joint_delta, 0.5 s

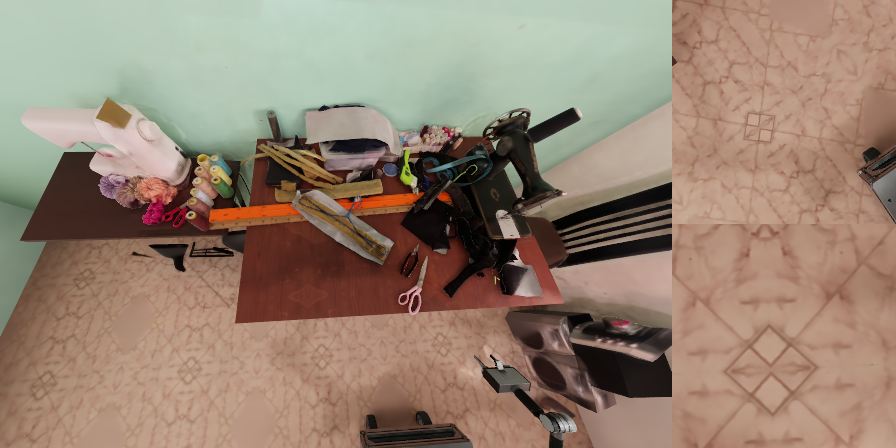R joints 106 -74 -86 -97 16 84 -2, 584 -424 -435, 48 -1 -87, 0 -100 1, 82. L joints -85 63 74 -93 20 -69 -160, 560 330 167, 31 -22 -92, -56 -83 1, 82. Torso joints 151. Base. Head 0 19. Camera 916 415 715, 36 -6 -93, -3 -100 5

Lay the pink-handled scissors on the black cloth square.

L500500500500500500500501 B524493492
